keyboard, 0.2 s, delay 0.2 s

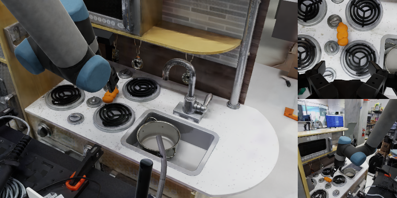R -151 581 776, 10 96 26, 91 1 -41, 85. Camera 701, 0 63 77, 100 0 0

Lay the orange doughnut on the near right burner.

> f1
